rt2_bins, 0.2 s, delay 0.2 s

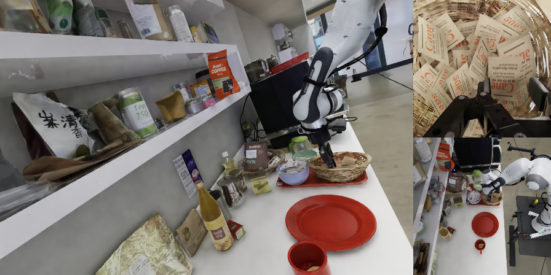R 463 -227 75, -14 17 -98, 5 98 17, 50. Camera 391 630 548, 57 -80 -21, -80 -48 -36

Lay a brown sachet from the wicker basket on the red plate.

0 128 128 124 128 128 128 110
